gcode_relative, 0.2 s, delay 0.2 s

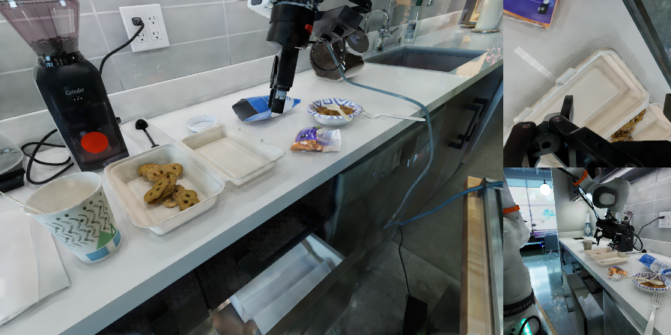R 482 67 125, 4 35 -94, -58 77 26, 83. Camera 242 450 303, 52 -65 -56, -81 -58 -8

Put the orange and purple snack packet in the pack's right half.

G91 G1 X-8.5 Y-22.5 Z-7.3 A-3.7 B0.8 C-3.4 S83.6
